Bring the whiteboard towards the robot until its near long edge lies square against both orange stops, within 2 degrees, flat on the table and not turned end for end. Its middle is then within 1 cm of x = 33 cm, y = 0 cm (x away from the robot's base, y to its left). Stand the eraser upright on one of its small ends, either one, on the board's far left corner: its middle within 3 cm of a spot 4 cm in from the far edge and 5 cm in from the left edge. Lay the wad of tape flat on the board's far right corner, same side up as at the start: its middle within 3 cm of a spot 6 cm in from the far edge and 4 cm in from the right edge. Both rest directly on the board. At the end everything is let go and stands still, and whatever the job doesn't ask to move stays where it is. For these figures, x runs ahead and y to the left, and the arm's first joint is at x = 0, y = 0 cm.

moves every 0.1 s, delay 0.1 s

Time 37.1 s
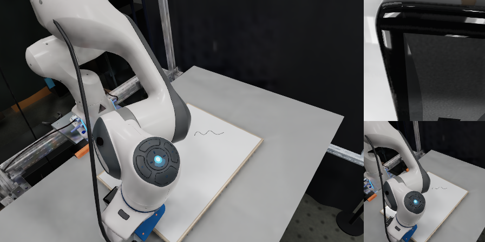C544 R460637320466591524443500418079e431520393

R495510494
R495509493
R496508493
R496507492
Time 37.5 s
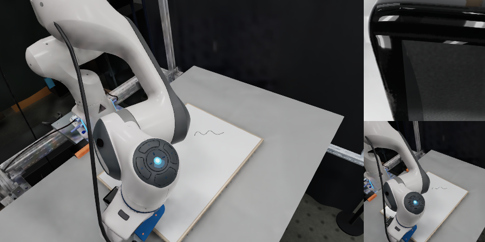C544 R460638320466591524443500418079e431520393

R496507492
R496507492
R497506493
R499504494
R501501494
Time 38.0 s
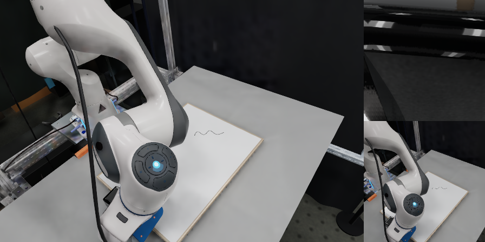C544 R458640319465591524443500418079e432520392

R502499495
R502498496
R501498498
hold
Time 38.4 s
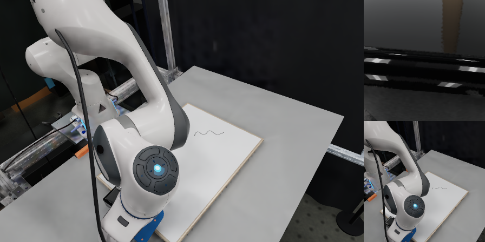C544 R459640318465591524444500417079e432521391

R499499502
R499499502
hold
hold
